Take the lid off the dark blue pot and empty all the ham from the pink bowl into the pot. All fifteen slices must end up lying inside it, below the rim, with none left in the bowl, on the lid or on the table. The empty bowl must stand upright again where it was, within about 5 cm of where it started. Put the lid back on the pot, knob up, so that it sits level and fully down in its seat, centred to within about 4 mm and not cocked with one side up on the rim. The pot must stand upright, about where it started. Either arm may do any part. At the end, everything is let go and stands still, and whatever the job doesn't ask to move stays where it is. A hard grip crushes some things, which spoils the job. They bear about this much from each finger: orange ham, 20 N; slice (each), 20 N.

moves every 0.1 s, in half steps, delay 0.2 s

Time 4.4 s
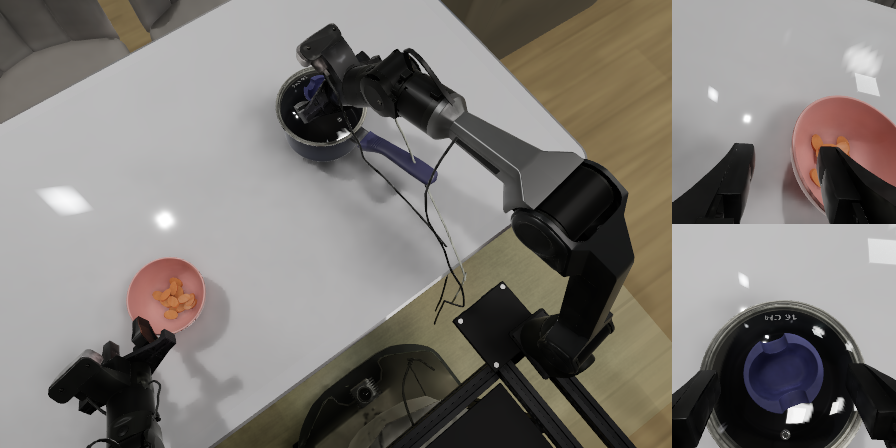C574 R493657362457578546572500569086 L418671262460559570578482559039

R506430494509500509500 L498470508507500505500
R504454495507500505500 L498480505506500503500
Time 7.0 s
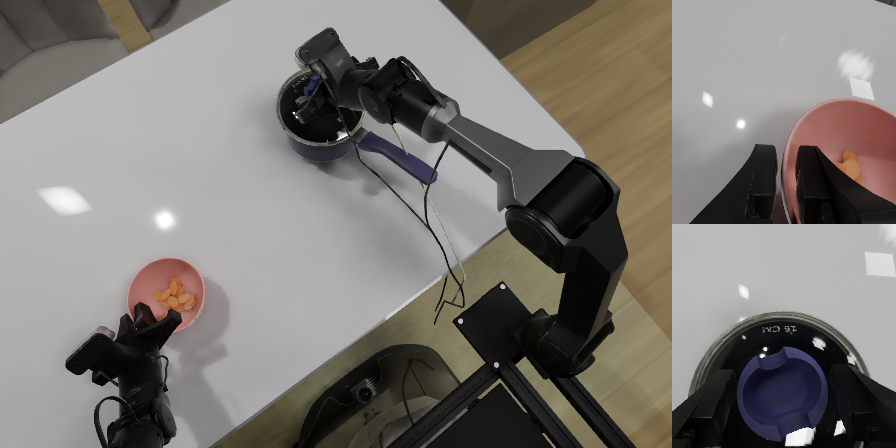C574 R491661364454574549572499569062 L416681270461557573580481557011

R498500501500500500460 L501504497499500498495
R498500501500500500460 L501504497499500498495
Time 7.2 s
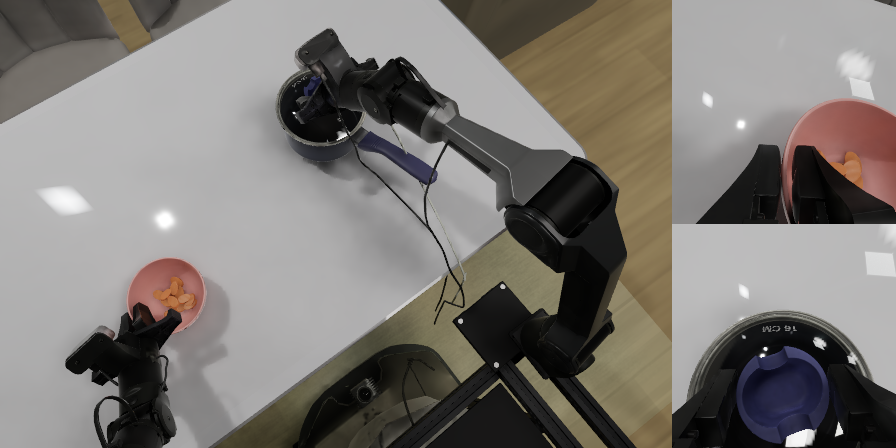C574 R491661364454574549572499569059 L416681270461556573580481557006

R498500501500500500460 L501504497499500498495
R498492501 L499496498
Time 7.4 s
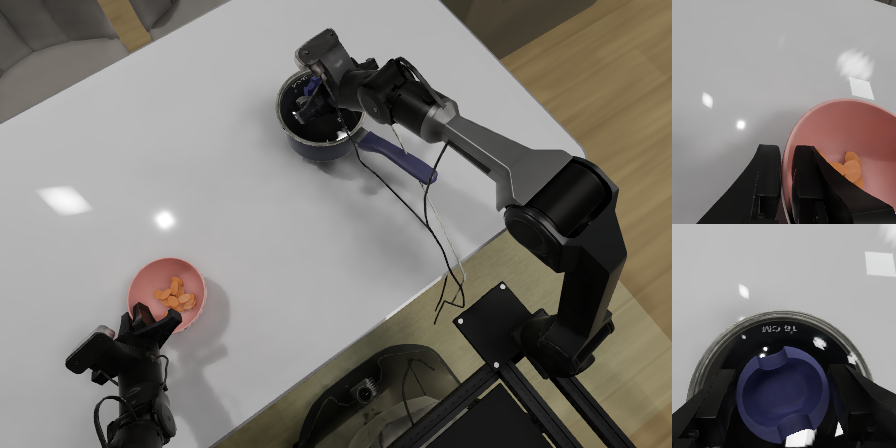C574 R491661365454574549572499569059 L416681271461556573580482557006

R500486500 L499490498
R499470498 L499474498
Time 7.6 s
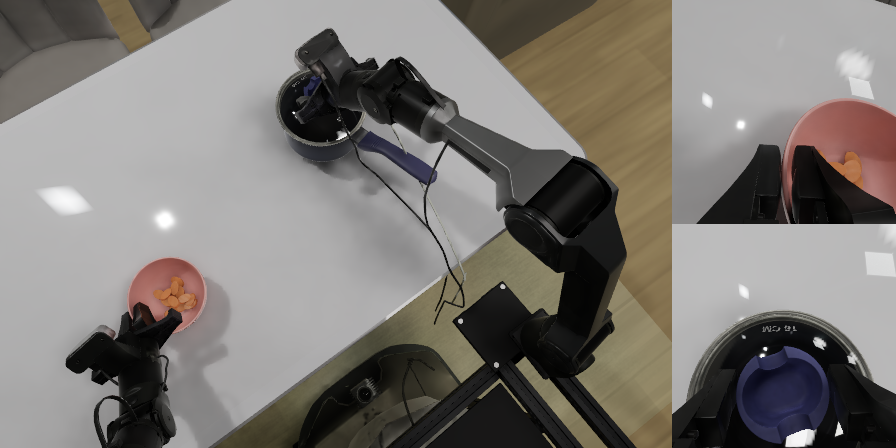C574 R491661365454574549572499569059 L416681271462557573580481557006

R502454499 L498456501
R502430499 L496432505504498503495
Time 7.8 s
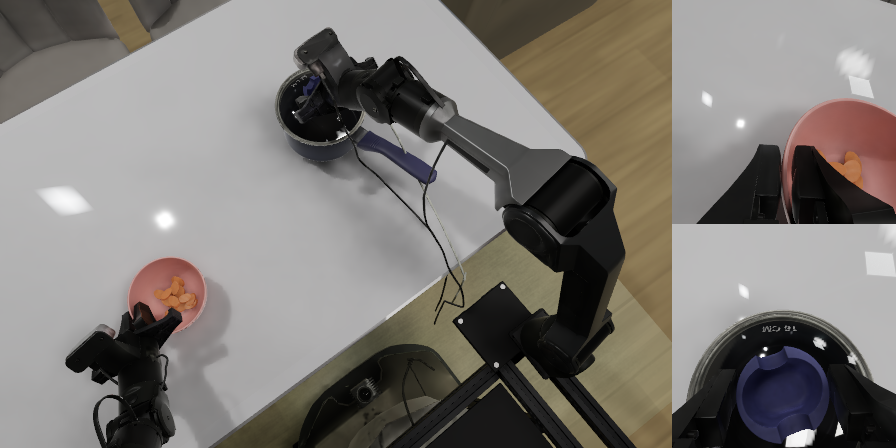C574 R491661365454574549572499569059 L417681270462558572580482557006

R500408500 L491412512509498504495
R498418501506500506490 L491426512512498505495
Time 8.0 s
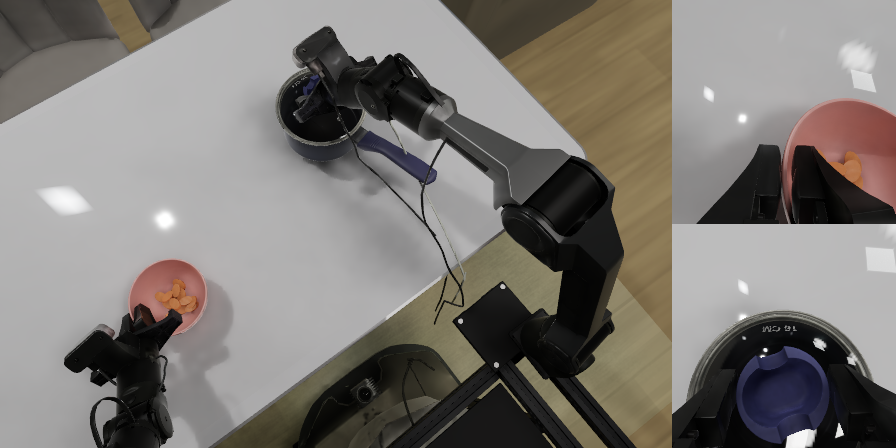C574 R491659364456576548572499569059 L417678270463560571580483557006

R500438500506498506490 L491450509511498503495
R502458499505498504490 L494472506507498501495
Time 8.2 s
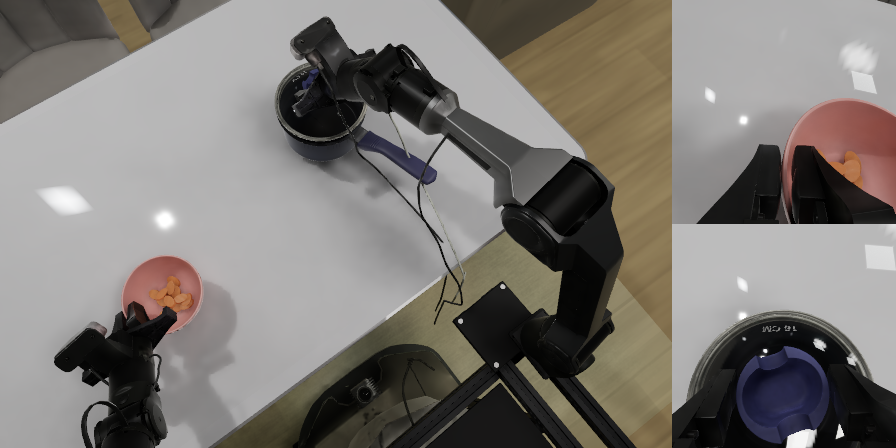C574 R491654365456576548573499569059 L416673271462558572581483557006

R502460499506498506490 L496476505507498501496
R500458500506500506490 L496476505507498501496
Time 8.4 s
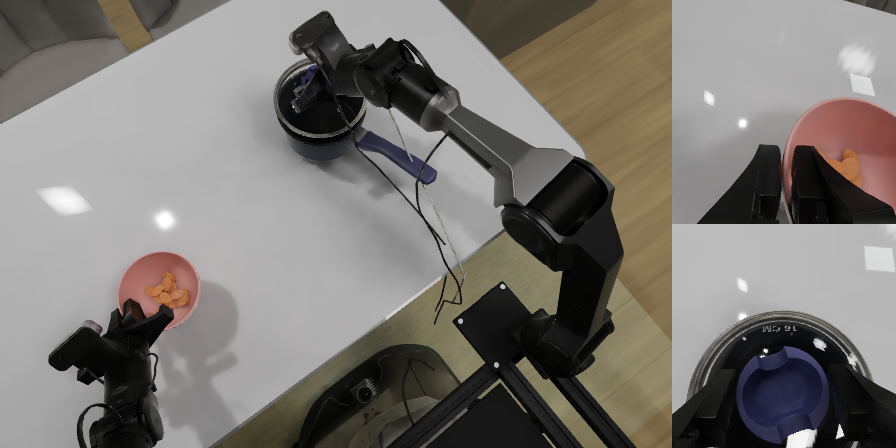C574 R491654365456577547572498569059 L416672271462559572581483556006

R498458501505500509490 L494474506508498502496
R500460500504500507490 L494478506508498502496
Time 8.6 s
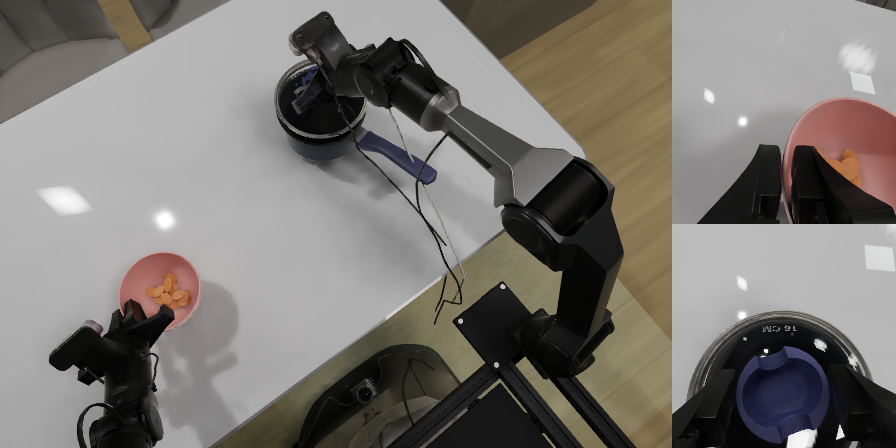C574 R491654365456577547572498569059 L416672271462559572581483557006

R501468502503500505490 L496486505
R502482503 L497492504
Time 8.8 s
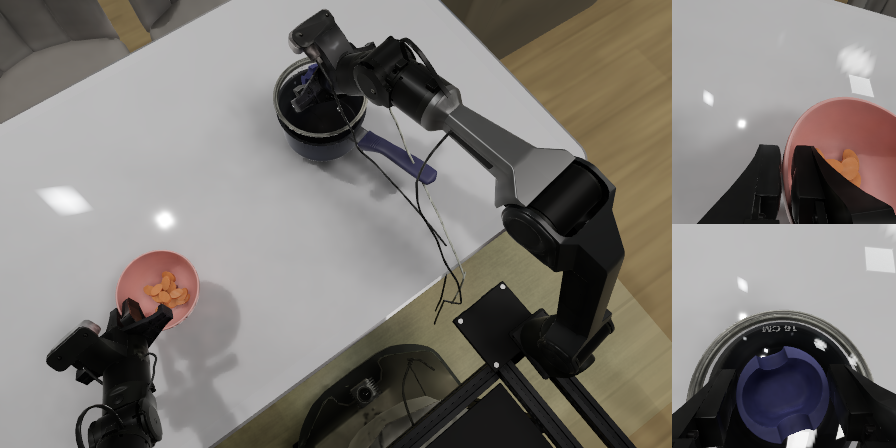C574 R490651364455575548572499570059 L416670271462557572581482557006

R504494503 L497494504
R503502501 L499494503
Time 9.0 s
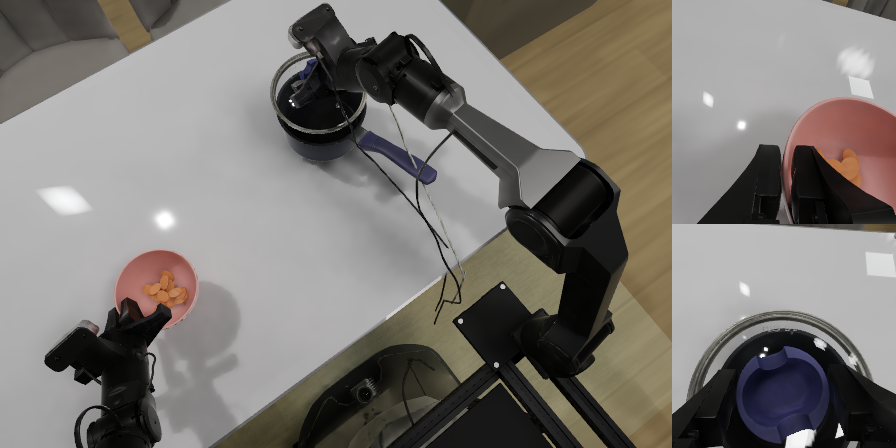C574 R490649365454574549572499570059 L416670271462557573581482557006

L499494503
hold
